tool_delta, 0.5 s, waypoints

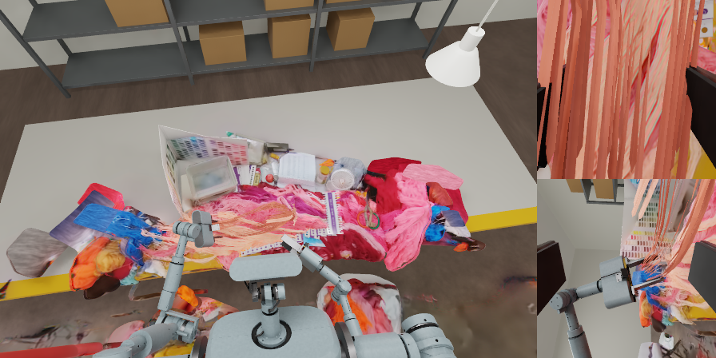R 52 1282 390, -79 -2 62, 1 100 5, 88. L -261 1371 473, 34 90 28, 17 23 -96, 64. Camera 1564, -1 88 48, 100 2 0

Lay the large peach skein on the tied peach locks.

R500500500500500500499 L388504520514501531461
